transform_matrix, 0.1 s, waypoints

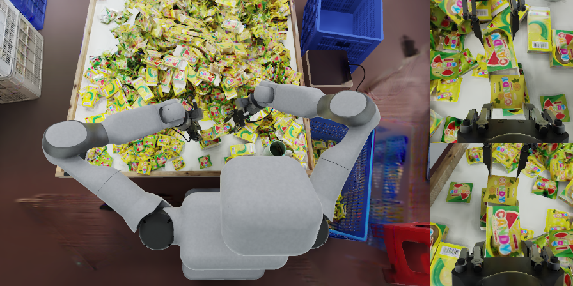R 439 -8 76, -17 49 -86, 94 33 0, 55. L 401 110 94, 5 -32 -95, -98 -17 1, 46. Camera 5 52 1214, 30 0 -95, -1 -100 0
right matrix: -0.285 0.943 -0.170 0.439 0.809 0.332 0.486 -0.008 0.514 0.001 -0.858 0.076; gripper: 0.055
left matrix: 0.166 -0.985 0.047 0.401 -0.931 -0.173 -0.321 0.110 0.324 0.010 -0.946 0.094; gripper: 0.046

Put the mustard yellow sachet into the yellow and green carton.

right matrix: -0.285 0.943 -0.171 0.438 0.810 0.332 0.482 -0.008 0.512 -0.001 -0.859 0.077; gripper: 0.015
left matrix: 0.167 -0.985 0.050 0.405 -0.931 -0.175 -0.319 0.106 0.323 0.007 -0.946 0.092; gripper: 0.002
